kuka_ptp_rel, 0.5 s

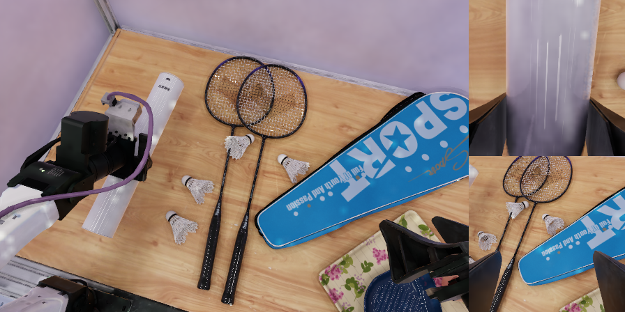R joints 7 48 64 -32 -20 11, 271 -213 342, 86 43 -28, 35 -89 -28, 87. L joints -2 74 45 -19 2 0, 328 294 102, 66 -4 -75, -4 -100 1, 64. Camera 145 6 745, 36 10 -93, 28 -96 0

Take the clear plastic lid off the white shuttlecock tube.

R: PTP_REL {A1 0.34, A2 12.62, A3 1.34, A4 0.02, A5 -19.53, A6 -18.51}
L: PTP_REL {A1 9.70, A2 1.41, A3 0.32, A4 -8.85, A5 30.51, A6 36.47}
L: GRIP(23.5)
